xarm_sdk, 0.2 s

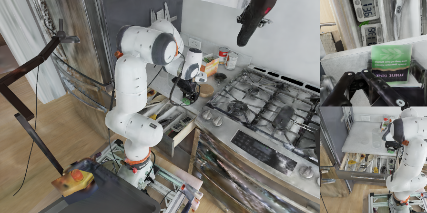R 502 -7 9, 0 0 -100, 35 94 0, 66. Camera -374 -389 845, 60 41 -69, 56 -83 0
arm.set_servo_cartesian([501.7, -6.7, 9.2, -179.9, -0.1, 159.4])
arm.set_gripper_position(654)

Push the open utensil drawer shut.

arm.set_servo_cartesian([483.4, -3.2, 16.5, -179.9, -0.1, 163.2])
arm.set_gripper_position(269)
